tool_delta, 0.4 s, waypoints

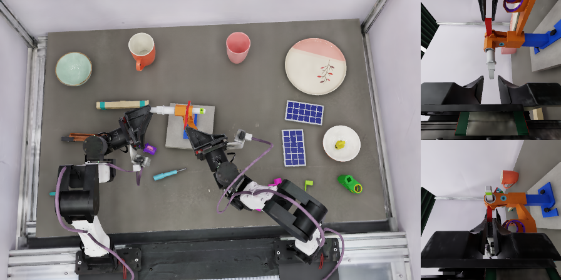R -62 1265 368, -40 0 92, 0 100 1, 13. L -186 1273 427, 91 -8 41, 7 100 3, 35. Camera 1441, 0 97 26, 100 0 0

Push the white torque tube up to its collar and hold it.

R501500500500500500487 L499499504499499501501
